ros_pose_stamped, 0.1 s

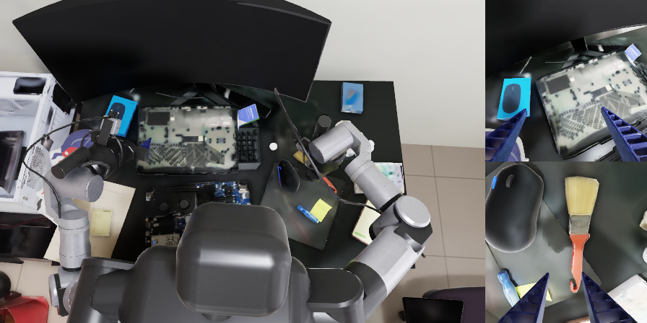R 397 -282 61, 1 -1 -100, 71 -70 1, 46. L 441 311 220, 78 -23 -59, -29 -96 -1, 103. Camera 37 -34 1210, 32 1 -95, 6 -100 1
right_pose: {position: {x: 0.3966, y: -0.2821, z: 0.0607}, orientation: {x: 0.923, y: 0.385, z: 0.002, w: 0.005}}
right_gripper: {position: 0.0457}
left_pose: {position: {x: 0.4407, y: 0.3107, z: 0.2200}, orientation: {x: 0.880, y: -0.134, z: 0.450, w: 0.064}}
left_gripper: {position: 0.1034}

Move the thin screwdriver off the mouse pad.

right_pose: {position: {x: 0.3629, y: -0.2713, z: 0.0597}, orientation: {x: 0.916, y: 0.401, z: -0.001, w: 0.003}}
right_gripper: {position: 0.0465}
